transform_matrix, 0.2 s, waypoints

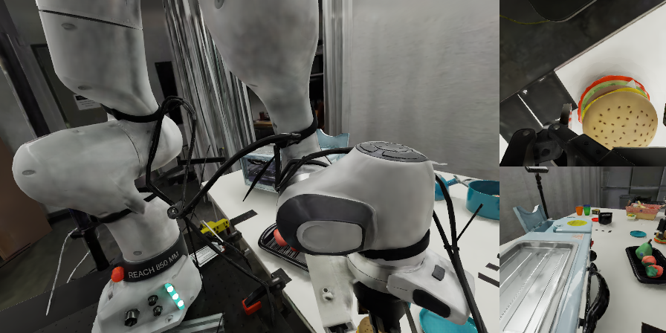R 287 -290 39, 0 1 -100, 53 85 1, 88. Camera 56 -424 466, 39 86 -33, 87 -46 -17
matrix: -0.847 0.532 -0.002 0.287 0.532 0.846 0.013 -0.290 0.009 0.010 -1.000 0.039; gripper: 0.088

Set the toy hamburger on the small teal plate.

matrix: -0.841 0.541 0.006 0.295 0.541 0.841 -0.002 -0.292 -0.006 0.002 -1.000 0.032; gripper: 0.048
